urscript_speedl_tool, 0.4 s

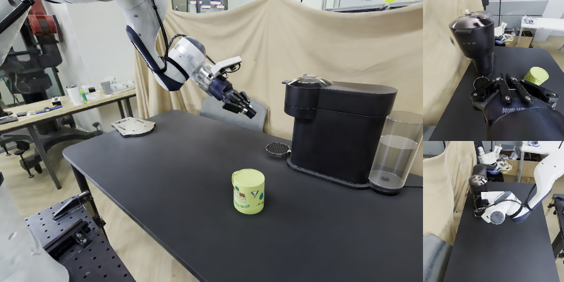R 118 271 731, 70 53 -48, -57 2 -82, 9. Camera 472, -3 45 89, 100 6 0

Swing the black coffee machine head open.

speedl(in_tool([0.105, -0.151, 0.016, 0.53, 0.00, -0.34]), a=5)
rq_move(250)
